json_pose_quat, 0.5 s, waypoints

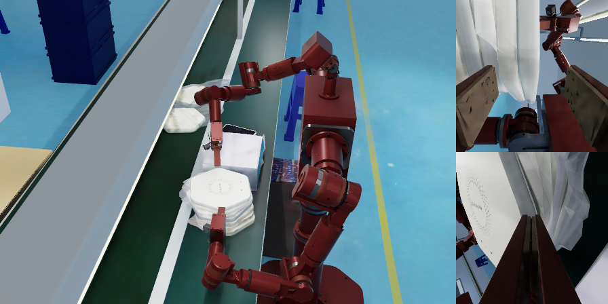R 385 -35 151, -15 71 -68, 15 -67 -73, 0. L 326 249 133, 4 -100 0, 0 0 100, 47. Camera 122 1552 1300, 11 -82 -56, -99 -14 0
{"right": {"position": [0.385, -0.035, 0.151], "rotation": [0.395, -0.912, -0.098, 0.040], "gripper": 0.000}, "left": {"position": [0.326, 0.249, 0.133], "rotation": [0.708, 0.706, 0.013, 0.015], "gripper": 0.047}}

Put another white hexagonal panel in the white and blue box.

{"right": {"position": [0.381, -0.013, 0.142], "rotation": [0.395, -0.913, -0.098, 0.041]}, "left": {"position": [0.327, 0.246, 0.133], "rotation": [0.709, 0.705, 0.013, 0.014], "gripper": 0.046}}
